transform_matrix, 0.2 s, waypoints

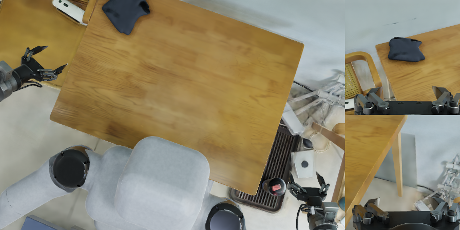R 221 -458 804, 67 23 -71, 32 -95 -1, 88. L 300 449 903, 74 -30 -60, -39 -92 -1, 88. Camera 61 -43 2171, 14 5 -99, 34 -94 0
right matrix: 0.673 0.315 0.669 0.221 0.214 -0.949 0.232 -0.458 0.708 -0.012 -0.706 0.804; gripper: 0.088
left matrix: 0.550 -0.386 0.741 0.300 -0.239 -0.922 -0.304 0.449 0.801 -0.010 -0.599 0.903; gripper: 0.088

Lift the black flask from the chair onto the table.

right matrix: 0.743 0.264 0.616 0.181 0.187 -0.964 0.188 -0.469 0.643 -0.025 -0.765 0.752
